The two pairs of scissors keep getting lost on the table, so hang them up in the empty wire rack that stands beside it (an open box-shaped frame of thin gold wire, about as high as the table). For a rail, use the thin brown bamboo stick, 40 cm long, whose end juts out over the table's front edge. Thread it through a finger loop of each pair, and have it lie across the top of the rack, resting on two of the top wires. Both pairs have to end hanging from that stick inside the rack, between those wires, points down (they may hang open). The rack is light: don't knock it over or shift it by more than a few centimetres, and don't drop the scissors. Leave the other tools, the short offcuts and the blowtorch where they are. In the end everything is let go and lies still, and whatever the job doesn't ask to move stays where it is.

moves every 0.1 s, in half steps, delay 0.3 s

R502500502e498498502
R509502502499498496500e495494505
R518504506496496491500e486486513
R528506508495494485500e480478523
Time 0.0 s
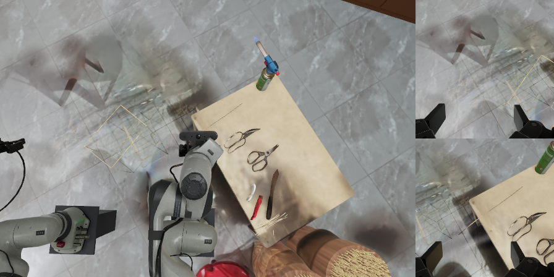C579 R490738293503588548600498498088e472694143 L307736295499587550600501500089e326695145

R536506513492492483500e474470530
R544510513491490479500e471468535
R550512516487486476500e469462546
R555514517484484475500e467460554
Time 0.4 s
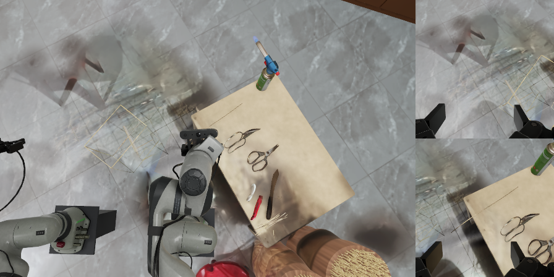C579 R495739294508589546599489503088e469690147 L307736295499587550600501500089e326695145

R561516517482482475500e468458562
R567520518480478474500e470458568
R571528517476476474500e473458575
R574530519474474475500e479458584
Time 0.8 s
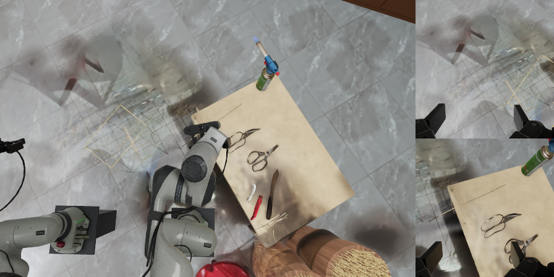C579 R506742297519591537595473517088e463683157 L307736295499587550600501500089e326695145

R578534518470470476500e486460589
R577540516469466478500e494464593
R581546515468466482500e503466598
R583552513466464487500e513472599
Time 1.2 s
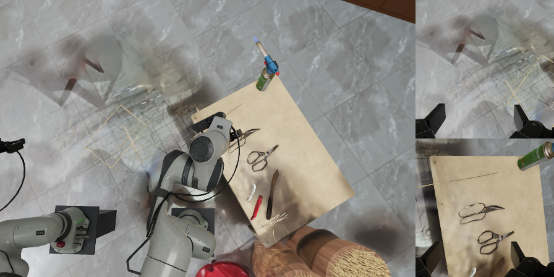C579 R519748300528592527585463538088e459675171 L307736295499587550600501500089e326695145

R580558511465462489500e525476599
R580564509466460493500e537482596
R579570507467458497500e547488594
R577576504466456503500e556494590
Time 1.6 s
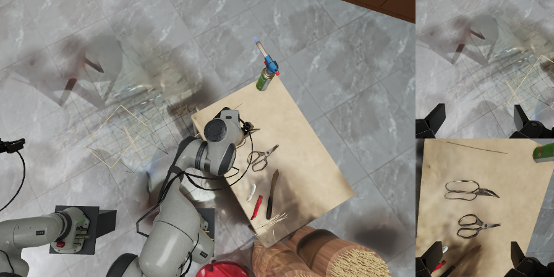C579 R537760302534593510564469571088e462669192 L307736295499587550600501500089e326695145

R572578503469456507500e565500584
R567580500471456508500e573506572
R565582496475454509500e579512561
R560586495478456513500e583516554
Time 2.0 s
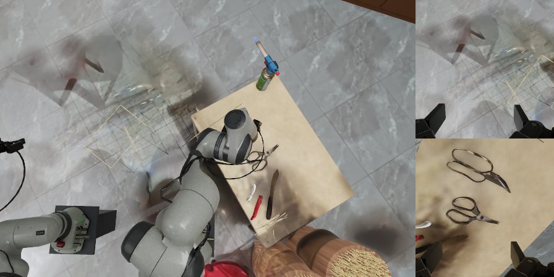C579 R551774302532595499541487590088e471667208 L307736295499587550600501500089e326695145

R556584494483458516500e585522545
R552582495485458517500e587526534
R546578494490458519500e591530521
R540576495494460518500e588532512
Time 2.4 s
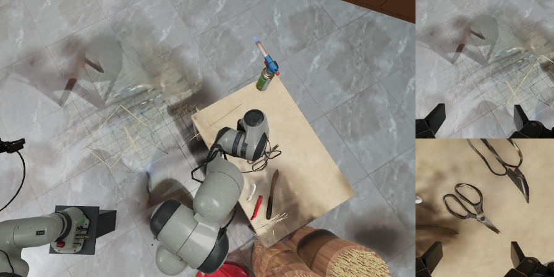C579 R564794301525596491505508600088e490670221 L307736295499587550600501500089e326695145

R532570497496464517500e581534507
R528564498499466516500e576534500
R530558498501468516500e572536493
R526554498503470514500e565536488
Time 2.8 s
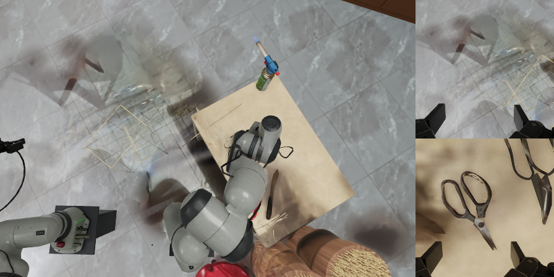C579 R572810299514599491474512596088e507676225 L307736295499587550600501500089e326695145

R522546499504474511500e556534486
R518538500506478509500e548530484
R516532499506480509500e541526483
R512526499506482507500e535524484
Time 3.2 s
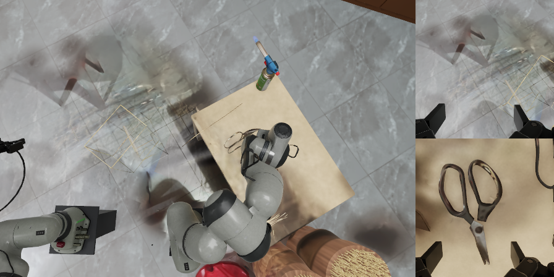C579 R578822298506600495453507588088e520683224 L307736295499587550600501500089e326695145

R511520502505486505500e528520488
R509514502503492503500e520514489
R504508501e511510496
Re505504497
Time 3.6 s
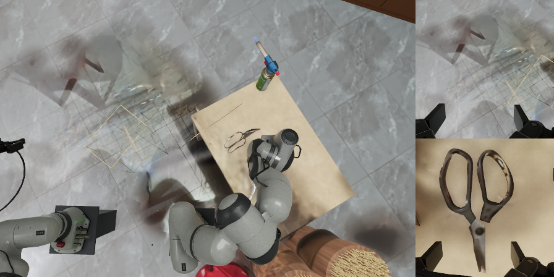C579 R580827298501600499442501582088e527688221 L307736295499587550600501500089e326695145

hold
hold
hold
hold
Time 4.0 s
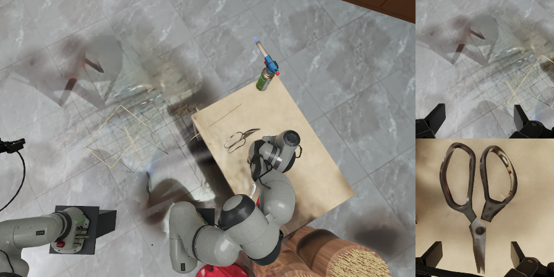C579 R581828298500600500441500581088e529689220 L307736295499587550600501500089e326695145

L500500502e500498502
L502498508498502502500e498490509
L503494516495502507500e496476521
L508490527494504510500e495462534
L514488538490504512500e494454546
L520490545491506514500e494448557
L528490555490508519500e492442569
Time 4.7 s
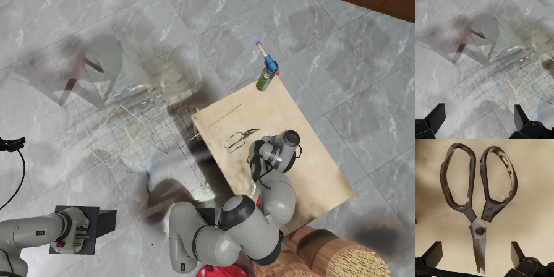C579 R581828298500600500441500581088e529689220 L308736298496588548600506498089e326691149

L538492563488510519500e495442579
L549496575488512521500e496440593
L565502584488516521500e498442605
L583510589488520521500e500448613
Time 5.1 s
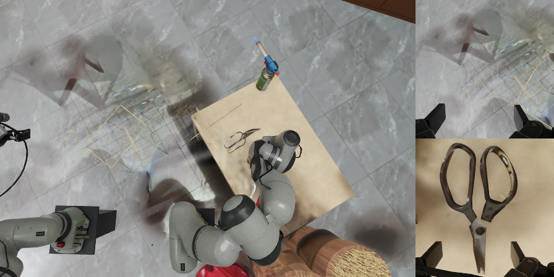C579 R581828298500600500441500581088e529689220 L313734306489590543598516492089e325682159

L598522591488522519500e504456624
L614534594487524517500e509464635
L634544592489526515500e514476640
L651554584488528513500e521488643
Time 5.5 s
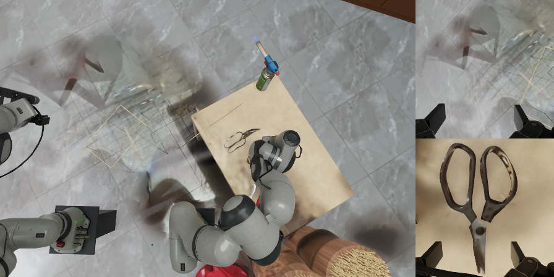C579 R581828298500600500441500581088e529689220 L331737326481591536592530474089e325671184

L666568575490528510500e525502646
L678582564489528506500e532516649
L689590551491530504500e538532645
L694594534489530498500e542546638
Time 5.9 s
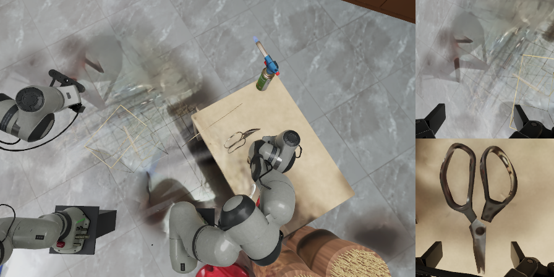C579 R581828298500600500441500581088e529689220 L362749342480592533581535452089e329668212

L692598518489526494500e542558630
L689602504488524490500e545570623
L688604488488522490500e551582614
L679600476487518486500e551590602
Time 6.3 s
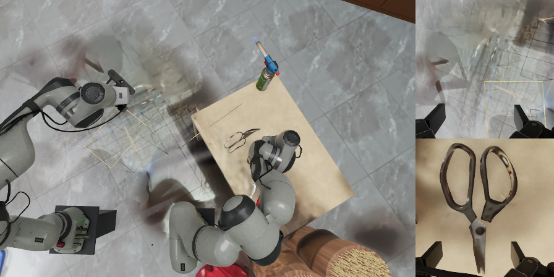C579 R581828298500600500441500581088e529689220 L397767349486594530570531435089e336674237

L663594469484514485500e550596587
L648594464484512485500e549600575
L635592461484508485500e548604563
L622586459484504485500e545602550
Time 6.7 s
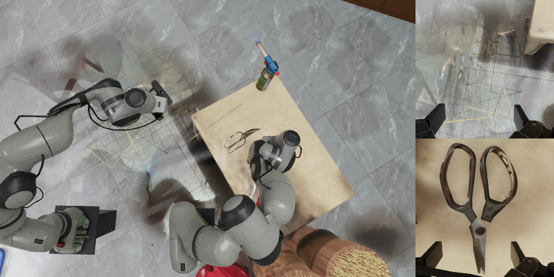C579 R581828298500600500441500581088e529689220 L439791343501598520560515421089e347693260

L602578462485502487500e541598538
L587576465485500489500e537594529
L574570465485496489500e533588521
L561566470488496490500e530580514
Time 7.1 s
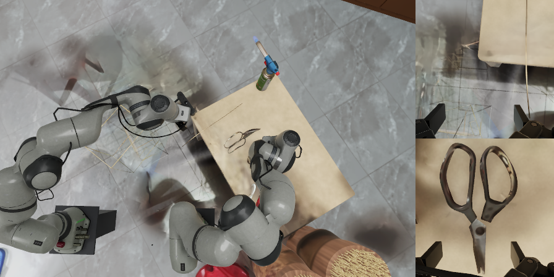C579 R581828298500600500441500581088e529689220 L465810334512599508557499418089e356713271

L546558476489496494500e523570509
L537550480490496494500e519558504
L528540486493496495500e516546501
L518528490495496497500e510532500
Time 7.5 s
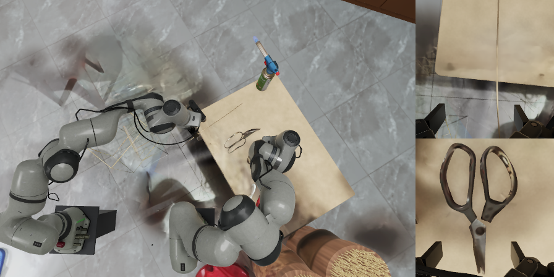C579 R581828298500600500441500581088e529689220 L478825327519598498558487420089e362729275

L509514496e506520501
L504504499e504508499
hold
hold
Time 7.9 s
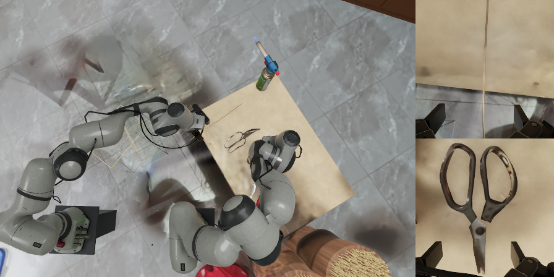C579 R581828298500600500441500581088e529689220 L481831324521598495560483422089e364736275

hold
hold
R498502498500498500460 L500502498500500500460
R495506497500496500460 L501506496500500500460
R493510495502498500462 L501510496500500500460
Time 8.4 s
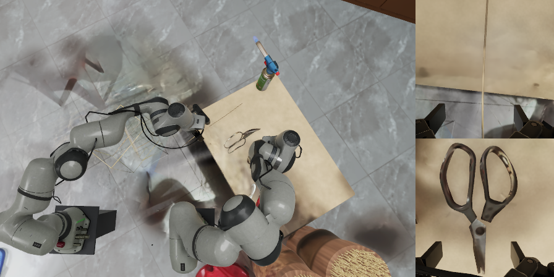C579 R581828298500600500441500581088e529689220 L482831324521598495560483422089e364737275

R495512495502500500472e513508485 L501512496500500500460
R497510495500500500482e515510483 L502510498500500500460
R497510497500498500493 L502512500500500500466
R498510498 L502514500500500500476
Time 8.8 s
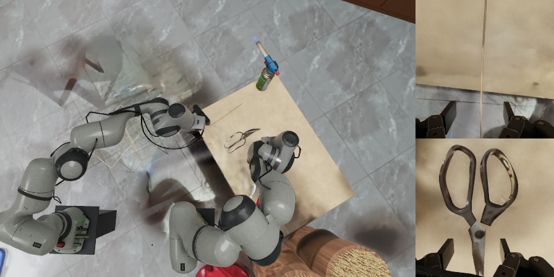C579 R580830297500600500440500580053e530690219 L482833323521598494560483422055e365738275

R494512501 L502516500500500498487
R500510498 L504510499
R502512500e514512489 L502510502
R502512500e516514488 L502512500
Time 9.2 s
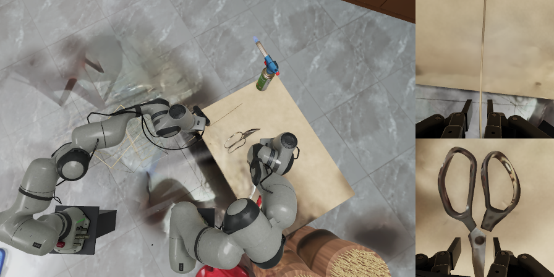C579 R579832296500600500439500580046e532692217 L482835323521598494560482422020e365739275

R502514500 L502514500
R502512500 L502514500
R501510504 L502512500
R500512502 L502514500
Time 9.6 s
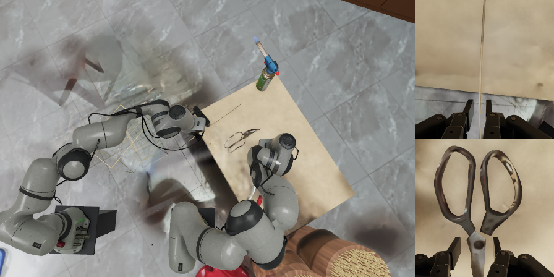C579 R579834296500600500439500580046e534693216 L482837322521598494560482422020e365740275

R504514501 L504514499
R504514501e513514495 L504514501
R500500500 L500500500
R500500500 L500500500
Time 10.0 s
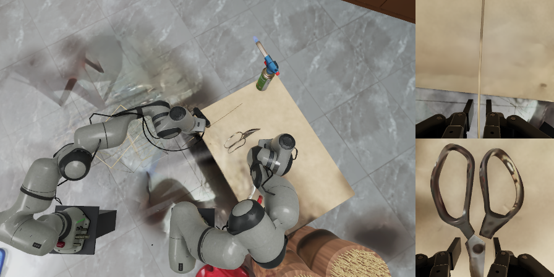C579 R579836296500600500439500580046e535694216 L482839322521597494560482422020e366741275

hold
hold
R500500502500500500460 L500500500500500500481
R500498502500500500460 L500498500500500500481
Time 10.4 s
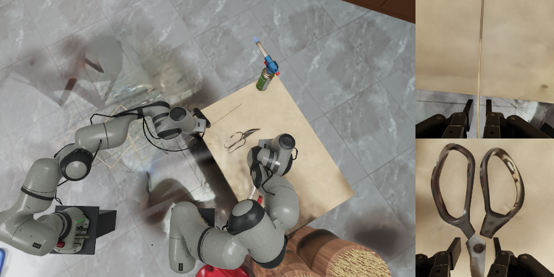C579 R579836296500600500440500580046e535694216 L482840322521598494560482422020e366742275

R502498500500500500460 L500498500500500500483
R500500498500500500468 L500498500500500500494
R500500498500500500473
R500500498500500500473
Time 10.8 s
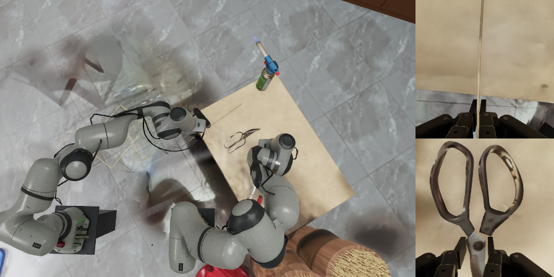C579 R579836296500600500439500580027e534694217 L483840322521598494560482422003e366742275

R500500498500500500473
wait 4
R498456500 L498470500
R497410503500500502490 L498440500
R477398515499504515490 L484424501500502500498
R456426526497508525490 L474434502500504500498
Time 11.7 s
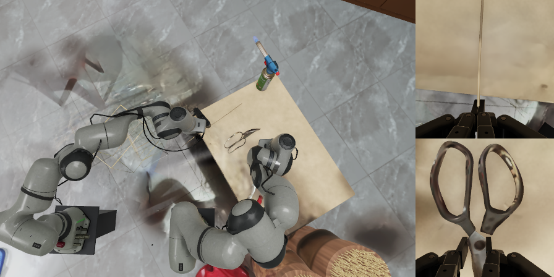C579 R579835296500600500440500580027e533693216 L483839322521597494560482422003e365740275

R446462542499508535490e531526481 L460452503502508500498
R452466543501508535490e542538479 L454456504504510499498
R467474528501506522490 L467470501502506500498
R465474528498508521490 L468470503502506500498
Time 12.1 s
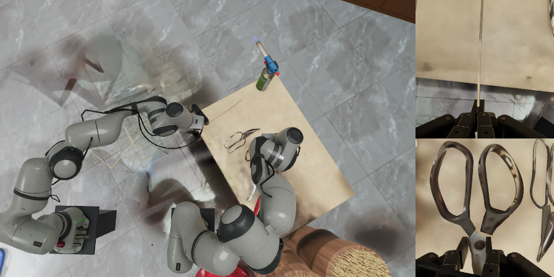C579 R572820300489599499443494582027e529688214 L479825323521598495558483421003e361732276

R451468537498508527490e528532498 L464468504504510499498
R464470534499506525490e533536491 L466468503504508499498
R473472528501508522490 L462464504503506497498
R457472530500510527490 L462468504502508498498
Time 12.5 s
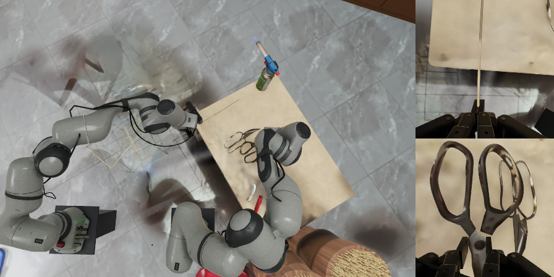C579 R563815306470595500450484585027e534693211 L472818324521598496554485417003e353725278

R458468534499506523490 L468472503502506500498
R468470533499506523490e526538505 L462464506502506500498
R460470533498510529490e531546500 L463464500504510499498
R467474528501508524490 L468470503502508498498
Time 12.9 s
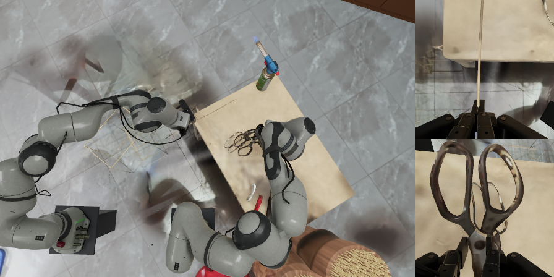C579 R554809313451587502459475588027e540701211 L462810326521598498549487414003e344717278

R469472529501506522490 L462466504502506498498
R454462534498508527490 L464468502502508498498
R464470530499506525490 L470470502502508500498
R472474531499506523490 L464464504502508500498
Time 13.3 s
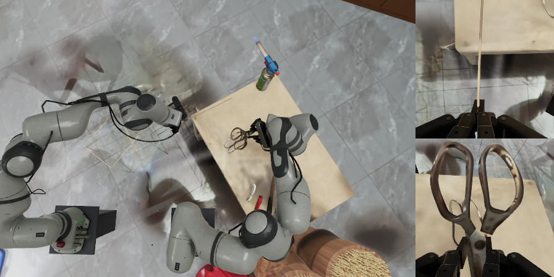C579 R546806318437578505468469590027e545708213 L456803327521598498544489411003e336711277

R460468531500510529490 L464464504502508500498
R466470530499506523490 L468470503504506499498
R468474531499506523490 L462464504504506499498
R458464534498508529490 L464466502502510500498
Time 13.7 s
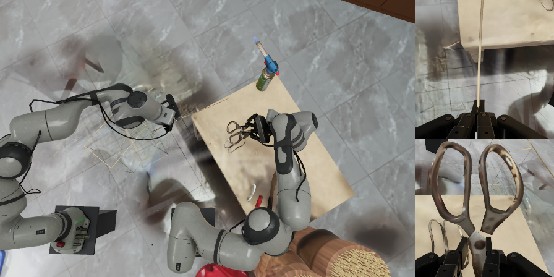C579 R537800324423564508480465592027e547713215 L449797328521598499539491408003e330706276

R466470530501508524490 L468470505502508498498
R469474527500508520490 L462466504502506498498
R460462533500510527490 L463464500502508498498
R465468528499506525490 L470468502502506500498
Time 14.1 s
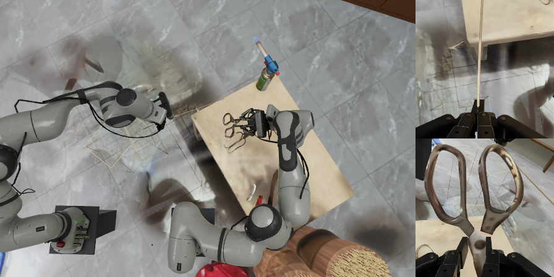C579 R529796330414549511491463592027e549719217 L440789330521598501535494406003e323701273

R468478530499506523490 L462464506502508500498
R463464537500510529490 L464466504502510500498
R466466530501508522490 L466468505502506500498
R469476525500506520490 L466468503502506500498
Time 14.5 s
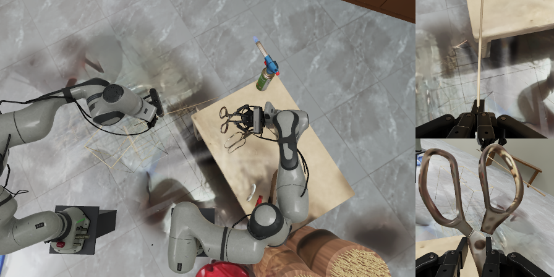C579 R522792335408536515500463593027e551724218 L434783330522598502531495405003e317697270

R473470524499506523490 L475472497502508498498
R468468530499508525490 L468468503502506498498
R483484518501506512490 L477480505
R488480513500504510490 L487488499500504500498
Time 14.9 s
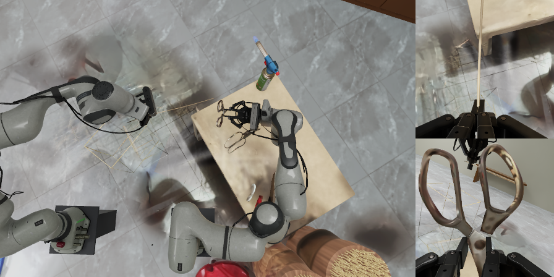C579 R513786342404518520512465593027e552729219 L427776331522597503525497403003e311695267

R490476510500504510490 L492486500502504500498
R485480514501504512490 L484480503502504500498
R486484513502504510490 L482484504
R492482512502502508490 L490490500
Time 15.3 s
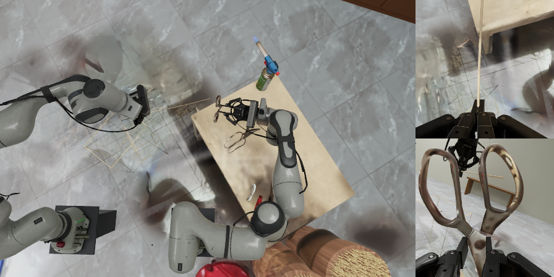C579 R509783345403509523519468593027e553733220 L423772332522597504523499403003e308693265

R494484510500502508490 L494490501500502498498
R494484510500502508490 L492490502
R494484511502502508490 L490490500500504498498
R496486509 L494492499
